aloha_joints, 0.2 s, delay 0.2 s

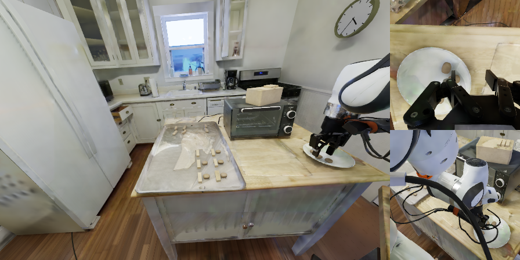R joints -31 -6 -2 -164 -3 156 5, 287 -182 61, -3 3 -100, 57 82 0, 59. Camera 298 483 428, 71 -53 -47, -63 -78 -7
[-0.548, -0.099, -0.035, -2.866, -0.051, 2.724, 0.082, 0.67]

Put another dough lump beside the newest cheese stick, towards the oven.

[-0.601, -0.120, -0.074, -2.882, -0.092, 2.753, 0.082, 0.67]
